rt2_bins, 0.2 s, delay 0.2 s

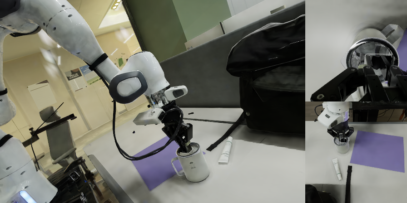R 472 -255 108, 2 -9 -100, -7 99 -9, 21. Camera 179 -702 403, 47 86 -19, 77 -51 -39

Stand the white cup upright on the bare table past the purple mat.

0 114 136 130 132 122 102 116
